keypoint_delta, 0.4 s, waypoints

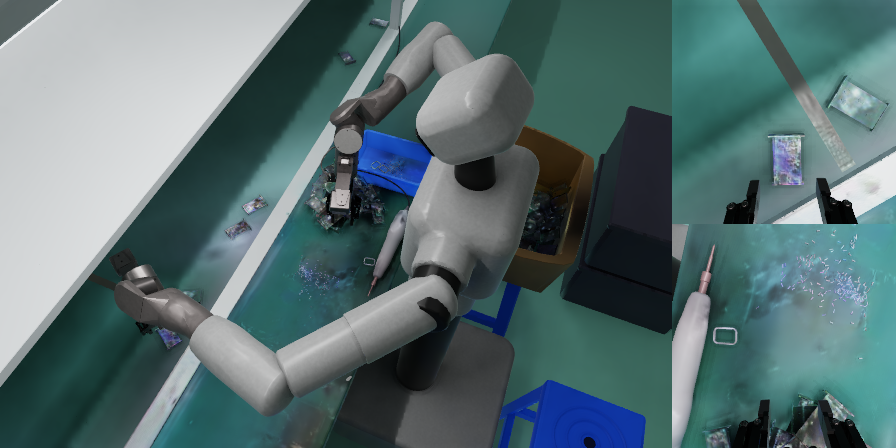R 14 1138 826, -4 97 -25, -99 0 15, 42. L -412 1153 539, -16 96 22, 80 0 59, 50. Camera 1236, 0 81 58, 100 0 0

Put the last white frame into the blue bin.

R504512471528502539526502475 L500500500496500497504500502
